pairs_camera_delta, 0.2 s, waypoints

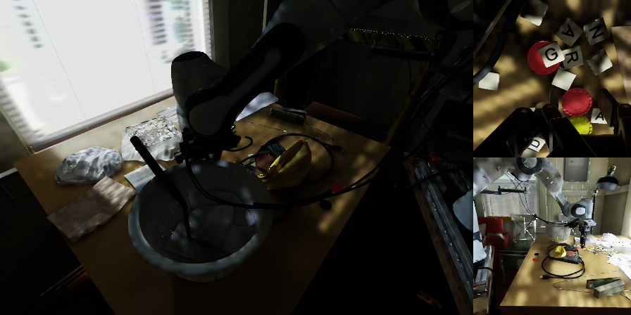R -106 47 733, -1 76 64, -92 25 -31, 46. Camera 520, 0 -76 -65

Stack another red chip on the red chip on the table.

position x=+2 y=+0 z=+0 rotation rx=-0.3 ry=+0.2 rz=-0.3 grip=-41
